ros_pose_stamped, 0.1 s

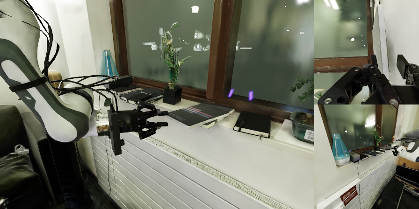R 597 -145 16, 77 -64 -2, 0 3 -100, 37. Camera 191 -484 264, 69 63 -35, 67 -74 -2
pose: {position: {x: 0.5972, y: -0.1446, z: 0.0161}, orientation: {x: -0.296, y: 0.649, z: -0.630, w: 0.306}}
gripper: {position: 0.0367}

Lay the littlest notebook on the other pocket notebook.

pose: {position: {x: 0.5746, y: -0.0974, z: 0.0717}, orientation: {x: -0.260, y: 0.741, z: -0.541, w: 0.300}}
gripper: {position: 0.0360}
